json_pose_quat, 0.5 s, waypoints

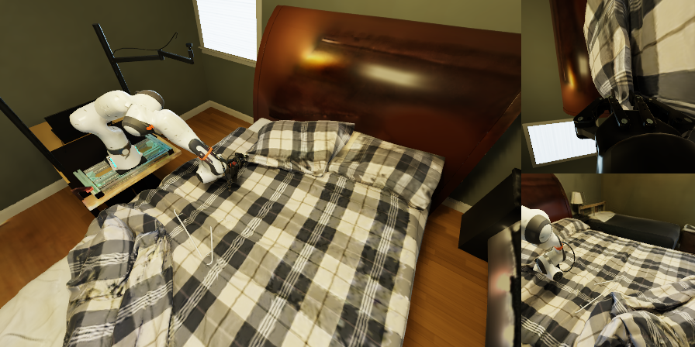R 506 512 105, 15 97 -18, -2 -18 -98, 31. Camera 1244 -251 1053, -44 54 -72, 78 63 0
{"arm": {"position": [0.506, 0.512, 0.105], "rotation": [0.638, -0.766, 0.057, -0.052], "gripper": 0.031}}

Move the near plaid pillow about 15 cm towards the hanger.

{"arm": {"position": [0.501, 0.508, 0.091], "rotation": [0.654, -0.754, 0.047, -0.039], "gripper": 0.072}}
